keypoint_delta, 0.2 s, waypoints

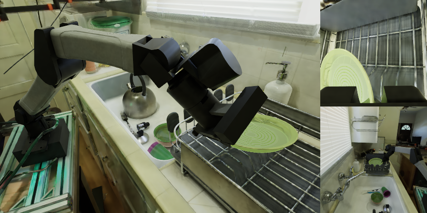R 136 309 315, 66 74 -15, -66 48 -57, 6. Camera 419, -3 54 84, 100 5 0

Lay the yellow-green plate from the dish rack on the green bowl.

R464437483514482506525481514
